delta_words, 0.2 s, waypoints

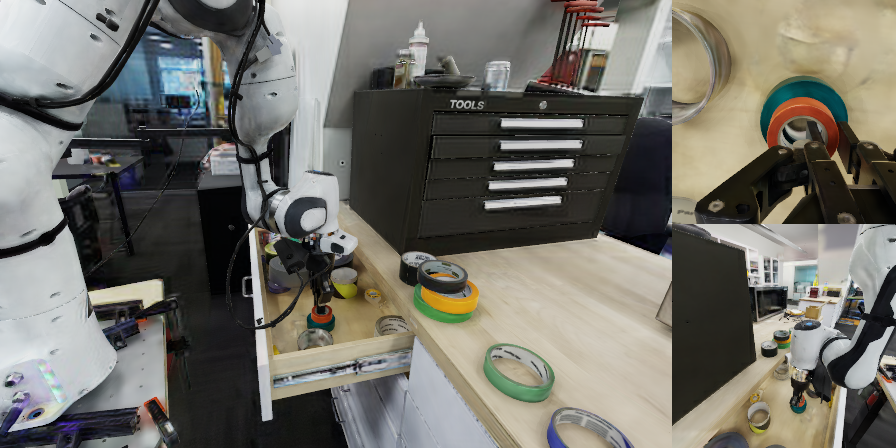R -31 495 704, 0 100 -1, -37 1 93, 14. Camera 388, 1 36 93, 100 -2 0

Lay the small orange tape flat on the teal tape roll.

R left 3 down 4 away 1 tipaway 0 open 15
